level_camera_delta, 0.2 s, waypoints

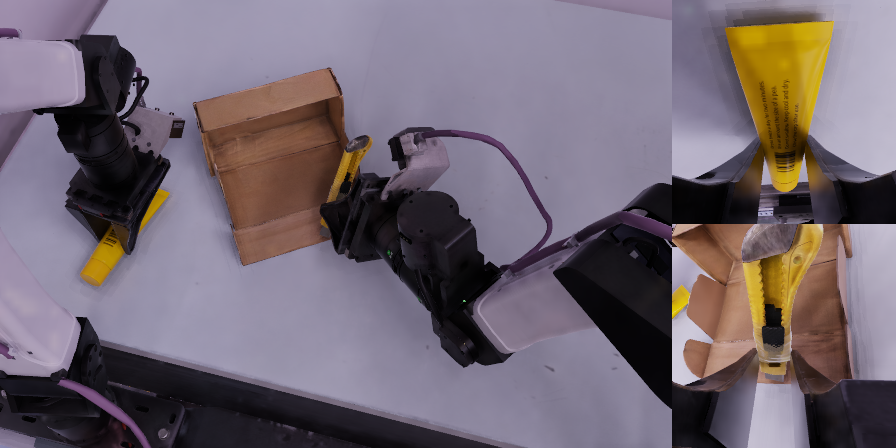R 3 669 421, -50 25 83, 82 43 37, 25. L -268 704 404, 0 100 -1, 93 0 -36, 32. Camera 723, 0 86 51, 100 0 0

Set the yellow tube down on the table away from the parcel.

R500508499498500498475 L500500500500500500521
